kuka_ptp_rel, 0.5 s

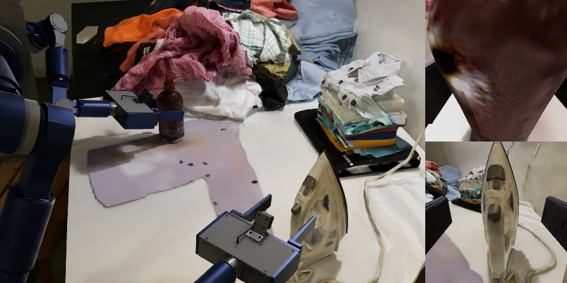R joints -115 86 133 -108 110 64 -85, 447 -398 177, 90 43 0, 43 -90 -6, 86. L joints 28 68 37 -105 21 98 -127, 487 227 89, 96 6 -27, 6 -100 0, 70. Camera -62 -1105 842, 39 77 -51, 89 -45 0

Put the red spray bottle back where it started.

L: PTP_REL {A1 0.10, A2 0.11, A3 0.10, A4 0.56, A5 0.19, A6 -0.08, A7 -0.31}
L: GRIP(63.6)
